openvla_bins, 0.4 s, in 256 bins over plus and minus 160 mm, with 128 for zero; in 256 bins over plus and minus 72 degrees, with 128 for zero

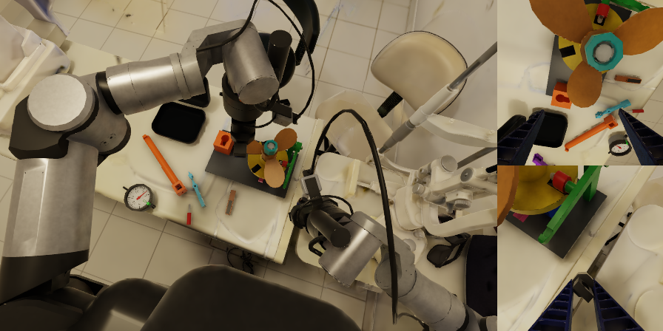R 158 108 726, -13 -19 97, 96 -26 8, 26. L -17 -75 666, -1 34 94, -6 94 -34, 103. Camera 786, 0 -33 -94

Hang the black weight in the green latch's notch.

87 122 124 130 124 115 0 128 127 128 128 128 128 255
